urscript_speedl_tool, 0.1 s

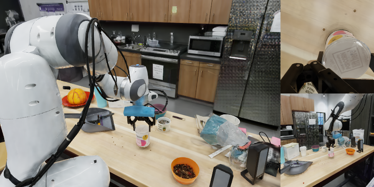R -7 574 758, 4 100 -2, -98 4 18, 77. Camera 679, -1 43 90, 100 3 0

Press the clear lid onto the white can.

speedl(in_tool([0.101, -0.061, 0.006, 0.00, 0.01, -0.02]), a=5)
rq_move(149)
